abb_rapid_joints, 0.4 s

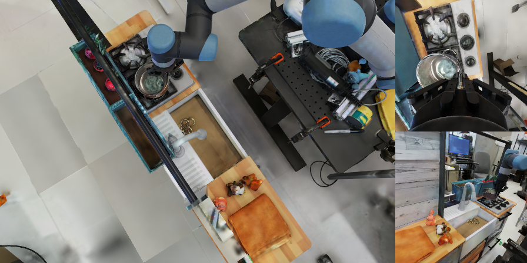R joints -216 -44 90 -137 -89 64, 638 -291 241, 3 -1 -100, -98 17 -3, 8. Camera 750 94 1411, -8 -13 -99, -85 52 0
MoveAbsJ [-215.9,-44.0,89.6,-137.4,-89.0,64.2], vmax, fine, tool0;
g_MoveTo 8.1;

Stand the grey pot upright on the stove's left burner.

MoveAbsJ [-216.3,-40.1,86.8,-138.2,-88.8,63.7], vmax, fine, tool0;
g_MoveTo 0.0;
